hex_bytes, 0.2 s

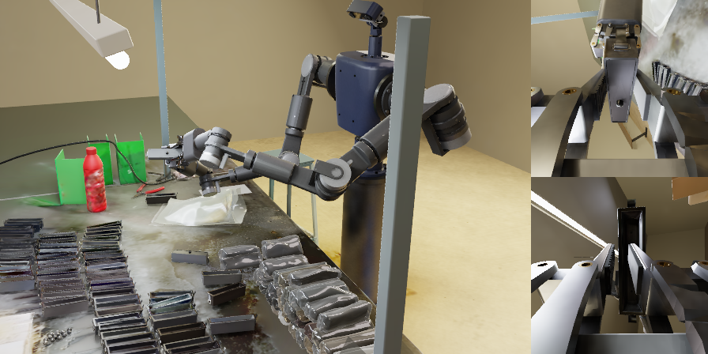R -322 577 1816, -28 -50 -82, 3 85 -53, 16. L -286 572 1783, -50 40 77, 3 89 -45, 28. Camera 956, 0 34 94, 100 0 0

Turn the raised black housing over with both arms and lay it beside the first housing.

800800800800800800BD1800800800800800800B10
